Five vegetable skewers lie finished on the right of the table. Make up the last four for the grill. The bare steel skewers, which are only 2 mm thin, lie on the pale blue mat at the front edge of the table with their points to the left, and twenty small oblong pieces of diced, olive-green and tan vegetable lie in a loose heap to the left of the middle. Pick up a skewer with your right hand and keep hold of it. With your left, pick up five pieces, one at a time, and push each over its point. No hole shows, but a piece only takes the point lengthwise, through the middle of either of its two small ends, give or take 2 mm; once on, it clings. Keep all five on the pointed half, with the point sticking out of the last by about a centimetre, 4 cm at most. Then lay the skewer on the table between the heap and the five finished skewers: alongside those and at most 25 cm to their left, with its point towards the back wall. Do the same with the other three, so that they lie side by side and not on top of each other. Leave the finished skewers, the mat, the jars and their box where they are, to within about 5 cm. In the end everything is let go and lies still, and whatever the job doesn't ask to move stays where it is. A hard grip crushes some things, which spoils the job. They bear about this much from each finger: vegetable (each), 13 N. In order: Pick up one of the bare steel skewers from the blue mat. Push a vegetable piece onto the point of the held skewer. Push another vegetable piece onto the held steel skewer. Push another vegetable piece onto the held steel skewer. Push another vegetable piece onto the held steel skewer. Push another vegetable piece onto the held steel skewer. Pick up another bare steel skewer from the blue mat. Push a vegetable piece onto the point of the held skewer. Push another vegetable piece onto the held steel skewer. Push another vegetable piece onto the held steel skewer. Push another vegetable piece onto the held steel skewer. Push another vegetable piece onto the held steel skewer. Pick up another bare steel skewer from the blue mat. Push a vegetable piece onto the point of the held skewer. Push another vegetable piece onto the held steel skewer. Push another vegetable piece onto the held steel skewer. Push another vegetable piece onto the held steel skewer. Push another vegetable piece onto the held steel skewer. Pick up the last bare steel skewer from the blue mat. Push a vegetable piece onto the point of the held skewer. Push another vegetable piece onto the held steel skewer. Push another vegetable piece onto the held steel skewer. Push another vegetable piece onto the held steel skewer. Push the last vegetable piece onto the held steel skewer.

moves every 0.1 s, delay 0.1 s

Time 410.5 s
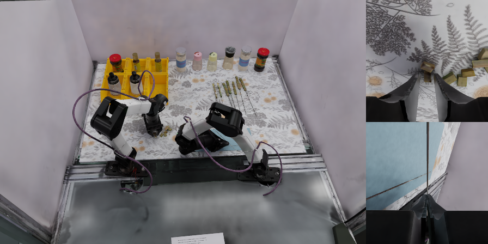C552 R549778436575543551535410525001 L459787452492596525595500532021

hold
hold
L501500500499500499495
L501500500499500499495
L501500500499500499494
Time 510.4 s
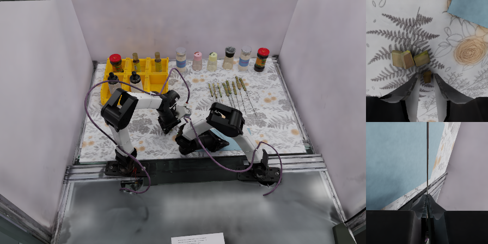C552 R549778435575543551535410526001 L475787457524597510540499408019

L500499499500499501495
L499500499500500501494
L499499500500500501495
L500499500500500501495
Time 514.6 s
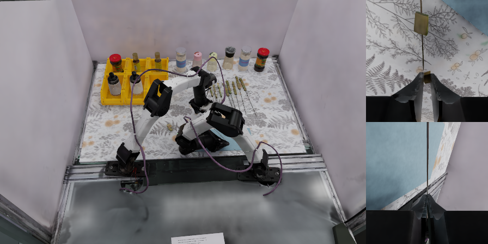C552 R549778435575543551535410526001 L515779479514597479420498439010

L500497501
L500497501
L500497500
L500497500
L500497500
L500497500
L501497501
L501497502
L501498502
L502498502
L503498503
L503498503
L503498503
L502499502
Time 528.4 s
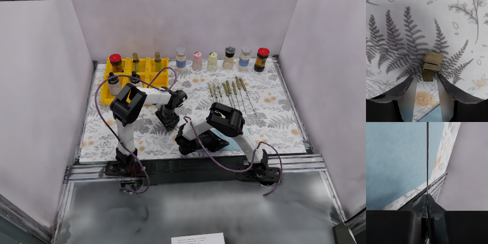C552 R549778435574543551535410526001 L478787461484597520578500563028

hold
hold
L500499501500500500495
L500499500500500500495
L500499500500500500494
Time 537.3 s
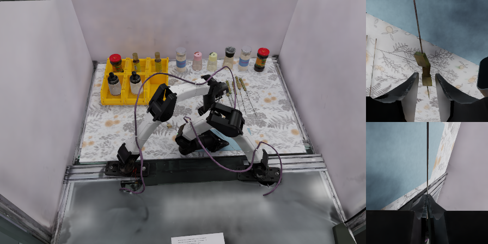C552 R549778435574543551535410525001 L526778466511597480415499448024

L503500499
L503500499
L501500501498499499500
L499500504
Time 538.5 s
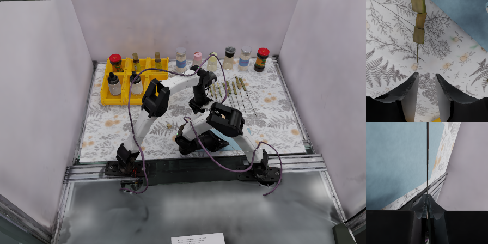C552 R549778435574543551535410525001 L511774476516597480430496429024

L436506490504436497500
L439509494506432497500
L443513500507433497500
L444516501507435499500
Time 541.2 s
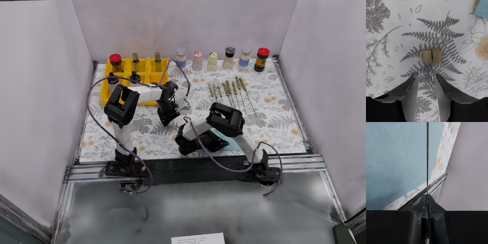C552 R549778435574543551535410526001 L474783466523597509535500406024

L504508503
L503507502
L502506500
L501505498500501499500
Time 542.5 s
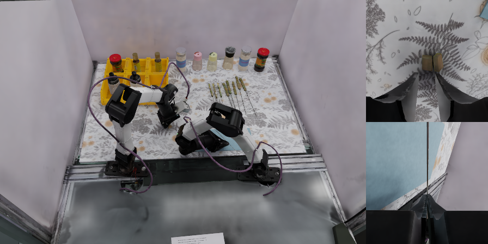C552 R549778435574543551535410526001 L473787466523597508535500406024

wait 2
L503500501
L505499502
L507499503
L509500504
L511499505
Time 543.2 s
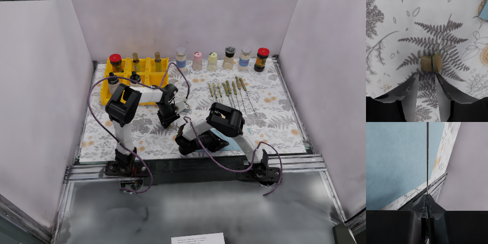C552 R549778435574543551535410526001 L474787466524597508535499406024

L514497506
L515497507
L516497507
L514497506
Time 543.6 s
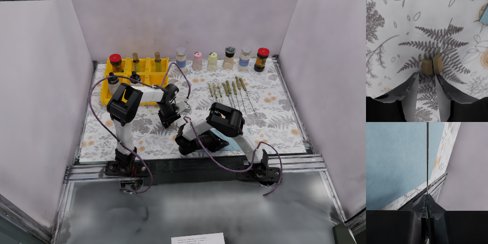C552 R549778435574543551535410526001 L474788466523597507534499406024

L512497505
L510497505
L509497504
L508497504
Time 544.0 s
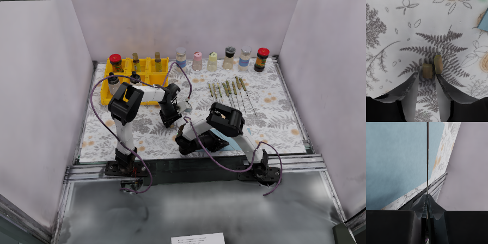C552 R549778435574543551535410526001 L476788467523597507534499406024

L505497503
L502498502
L500498502
hold
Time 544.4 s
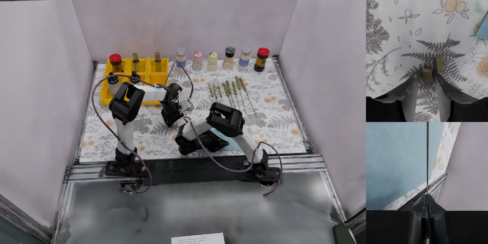C552 R549778435574543551535410526001 L478787468524597508535499406024

hold
L499500501501500500495
L499500501501500500495
L499499501501500500494
L499500500500500500494
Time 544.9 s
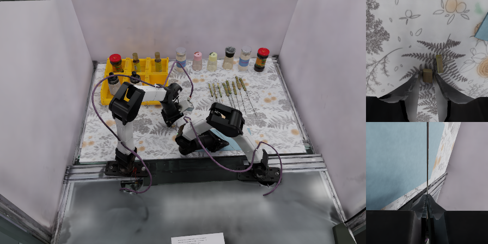C552 R549778435574543551535410526001 L478787468524597508535499406020

L499500500500500501494
L499500500500500501494
L499500500500500500495
hold
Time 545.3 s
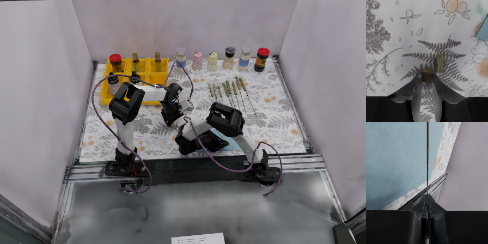C552 R549778435574543551535410526001 L478787468524597508535499406014

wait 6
L502487500500502500500
L504474501500504500500
L523472510500523500500
L540475518500541500500
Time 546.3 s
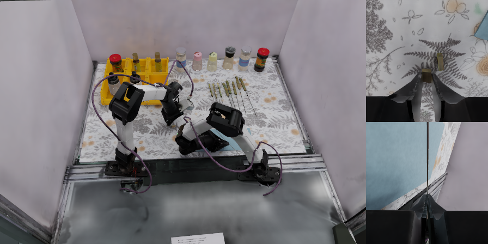C552 R549778435574543551535410526001 L479786468524597508535499406013

L554485521499557502500
L557500516496566504500
L552505512494568506500
L548502511495569505500
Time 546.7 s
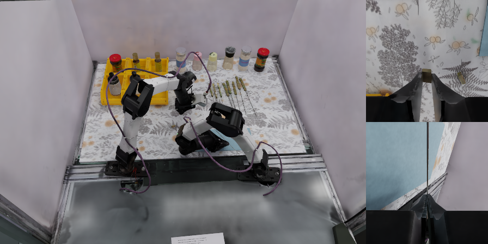C552 R549778435574543551535410526001 L498778481527596501487505401013

L539500504495559504500
L529501493494550504500
L516503480493536505500
L510503473492525505500
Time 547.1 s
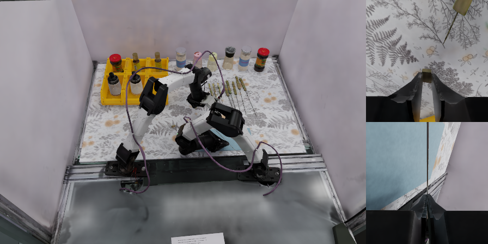C552 R549778435574543551535410526001 L513777488522597491438507422013

L502504475492515504500
L499504481493509503500
L496505487494505502500
L496505490495503502500
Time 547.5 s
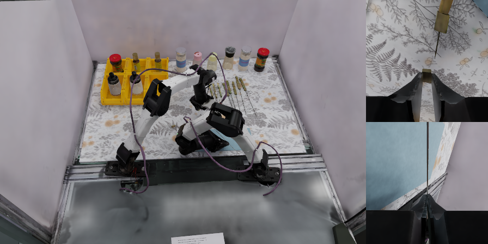C552 R549778435574543551535410526001 L516777484518597486427504432013

L497505491495502502500
L496505491495501502500
L497505492495501502500
L498504495496501501500
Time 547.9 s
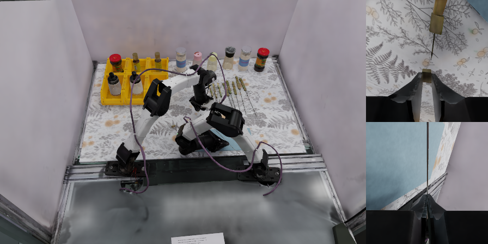C552 R549778435574543551535410526001 L516777483517597484426502433013

L500502497
hold
L500498500
L500498501
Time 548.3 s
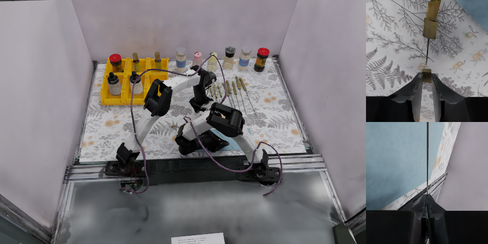C552 R549778435574543551535410526001 L515778481515597480425498434013

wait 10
L502499499
L504499496501501500500
L507499493501502500500
L510499490501503500500
L513499486501504500500
L515499483501506500500
L516499482501506500500
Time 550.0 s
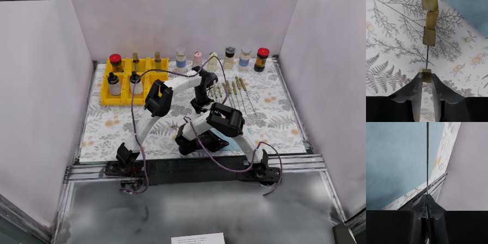C552 R549778435574543551535410526001 L517778479515597479423498436013

L515499482501506499500
L510499488501504500500
L507499492
L504499495
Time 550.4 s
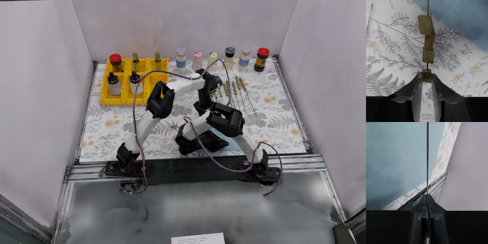C552 R549778435575543551535410526001 L521778475514597479420498440013

L503499498
L502499498
L502499498
L502499498
L502499499
hold
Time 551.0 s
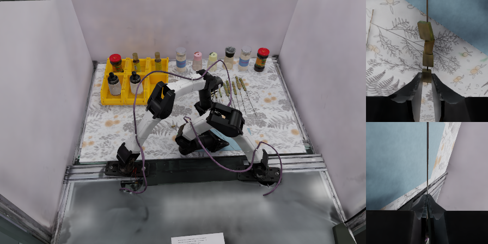C552 R549778435575543551535410526001 L522778474514597478419498441013

hold
L499499502
L499499501
L499499501
hold
L498499501
hold
L502499496500501500500
L505499490500502500500
L509499484500504500500
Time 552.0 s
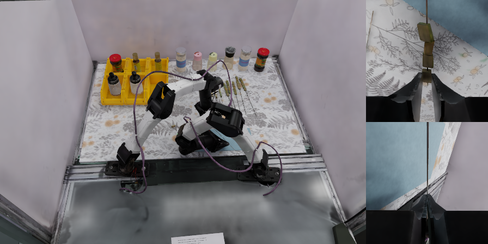C552 R549778435575543551535410526001 L522778473513597479419498441013

L511499479500505499500
L510499480499504499500
L510499482
L509500485497501498510
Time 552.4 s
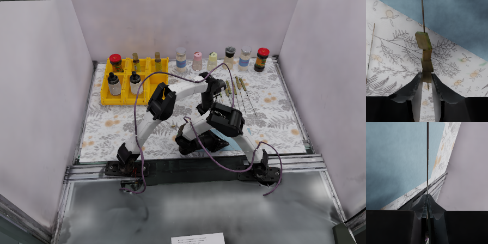C552 R549778435575543551535410526001 L524778470512597481417499445013

L507500487497500499511
L505500489497500499509
L503499492497499499500
L502500494497498499500
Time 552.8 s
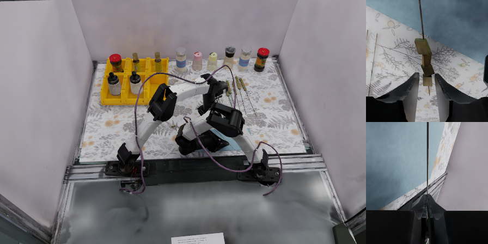C552 R549778435574543551535410526001 L526778468511597480416499446023

L501500495497498499500
L501499496498498499500
L499500499
L497500503499498499500
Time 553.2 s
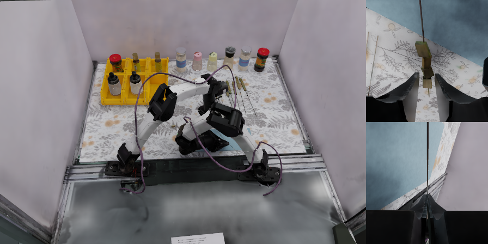C552 R549778435574543551534410526001 L526778467512597479416499445023

L492500509499497500500
L490499514500496500500
L482490527500493500500
L474482539500490499500
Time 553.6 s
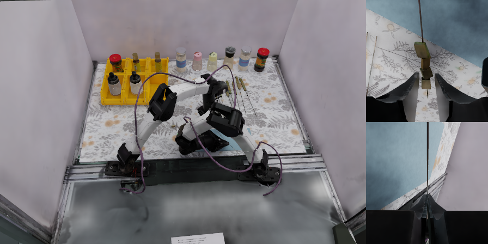C552 R549778435574543551534410526001 L525778468512597478417498444023

L463479536500475498500
L453483526499461498500
L445495503497446498495
L449499490499436496495
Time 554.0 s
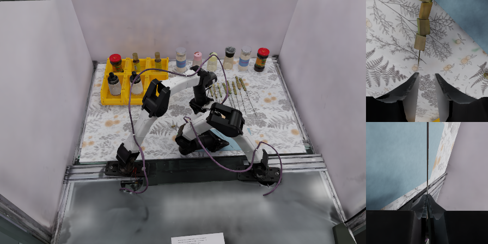C552 R549778435574543551534410526001 L512774476517597481434497425022

L454504488502429493495
L459507492504425492500
L462510498506426492500
L462512503506428494500
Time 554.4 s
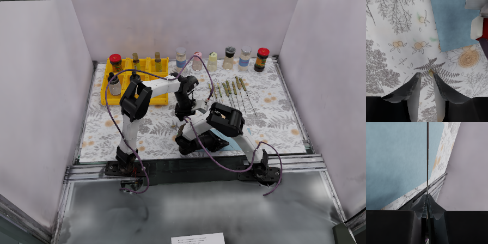C552 R549778435574543551534410526001 L494775465527596492490494401018

L474515509507444495500
L483518513507458497500
L494515517506474498500
L498511517505484499500
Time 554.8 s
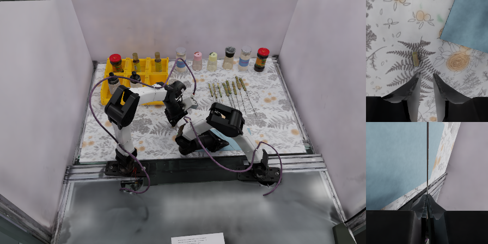C552 R549778435574543551535410526001 L485778462530595508537496407018

L499505517505491500500
L498504516505494500500
L496504514504496501500
L495505513504496502500
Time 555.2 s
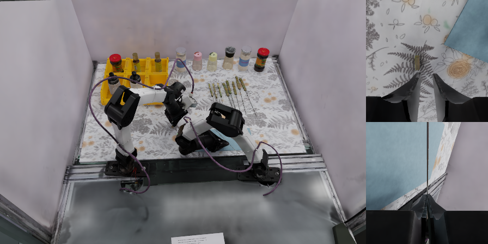C552 R549778435574543551535410526001 L485779463531594512547496412018

L495504510503497502500
L497505506502498502500
L498505502
L499504500
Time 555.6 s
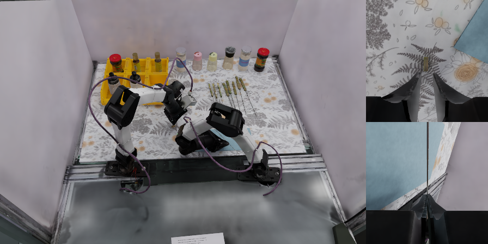C552 R549778435574543551535410526001 L484779466530594517549500413018

L499504499
L500503499
L500502499
hold
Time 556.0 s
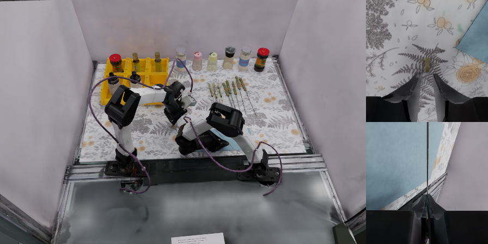C552 R549778435574543551535410526001 L484780466529594517550500413018

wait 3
L502501501
L503504502500502500500
L505506503
L506507504
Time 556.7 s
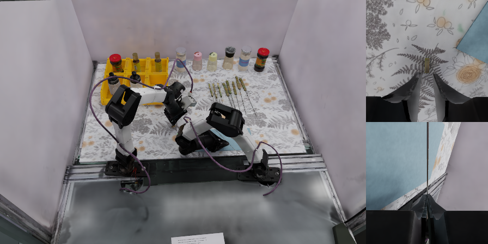C552 R549778435574543551535410526001 L484781466528595516550500413018

L507506505500503500500
L507505505
L507505504
L507504505502502499500
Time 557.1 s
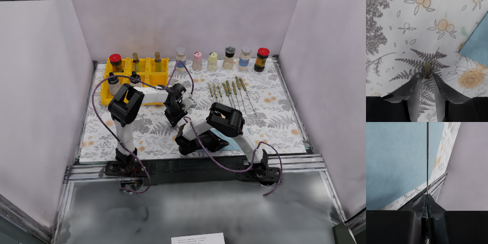C552 R549778435574543551535410526001 L484785466526595514550499413018

L505503503502502499500
L503503500
L501503498
L501502497
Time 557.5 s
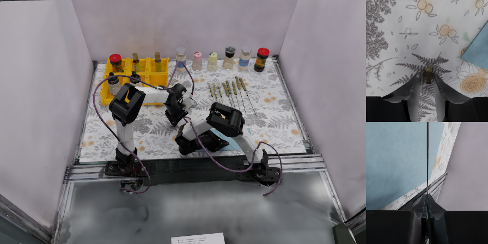C552 R549778435574543551535410526001 L485786467527595515550499413018

L502500499
L503499500
L502499500
L502499500
L502499499
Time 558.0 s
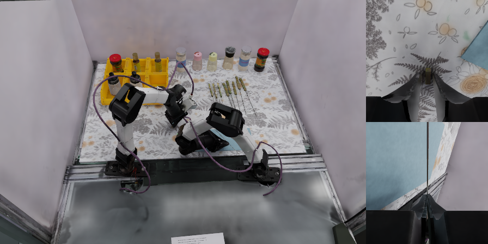C552 R549778435574543551535410526001 L485787467527595515550499413018

L502499499
hold
hold
L500499499500501500495
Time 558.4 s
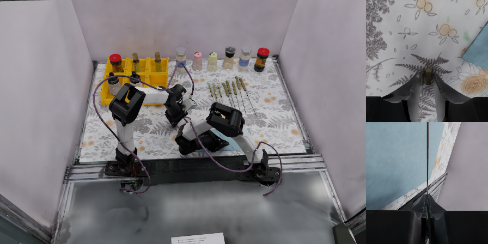C552 R549778435574543551535410526001 L485786467527595515549500413018

L500499499500501500495
L500499499500501500494
L501499499499500500495
L500499499499500500495
